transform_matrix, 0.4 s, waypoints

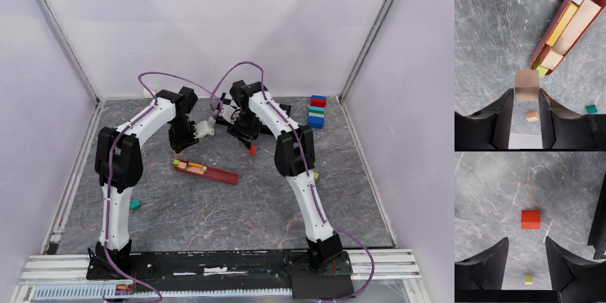R 435 -119 72, 5 8 -100, 88 -48 0, 49. L 397 149 93, 5 -10 -99, -99 -14 -4, 29. Camera -189 -17 906, 57 -1 -82, -2 -100 0
right matrix: 0.478 0.877 0.046 0.435 0.873 -0.480 0.083 -0.119 0.095 0.000 -0.995 0.072; gripper: 0.049
left matrix: 0.136 -0.989 0.054 0.397 -0.985 -0.141 -0.100 0.149 0.107 -0.039 -0.993 0.093; gripper: 0.029

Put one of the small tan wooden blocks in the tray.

right matrix: 0.485 0.874 0.045 0.435 0.871 -0.487 0.071 -0.124 0.084 0.005 -0.996 0.068; gripper: 0.050
left matrix: -0.109 -0.994 0.034 0.356 -0.989 0.104 -0.107 0.090 0.103 -0.045 -0.994 0.093; gripper: 0.018
